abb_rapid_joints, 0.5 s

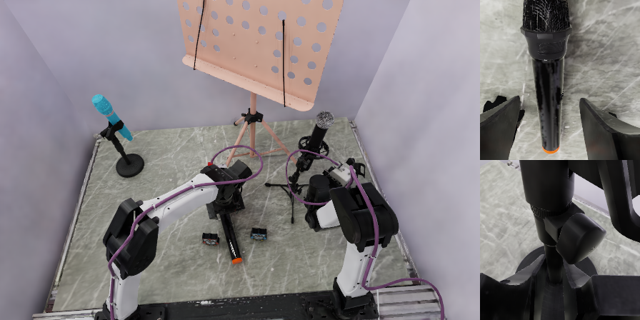R joints 7 111 31 67 55 13, 397 -393 79, 65 -75 -12, -76 -65 -4, 16. L joints -46 118 95 -58 -15 -58, 295 16 76, 28 6 -96, 22 -98 0, 62. Camera -84 -25 924, 57 -2 -82, -6 -100 -2
T_ROB_R: MoveAbsJ [7.0,111.2,31.3,66.9,55.4,12.7], vmax, fine, tool0;
T_ROB_R: g_MoveTo 15.7;
T_ROB_L: MoveAbsJ [-46.3,118.3,94.5,-57.9,-14.7,-57.6], vmax, fine, tool0;
T_ROB_L: g_MoveTo 61.7;

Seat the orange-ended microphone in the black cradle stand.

T_ROB_R: g_MoveTo 0.0;
T_ROB_L: MoveAbsJ [-45.5,120.5,88.8,-49.4,-14.9,-56.6], vmax, fine, tool0;
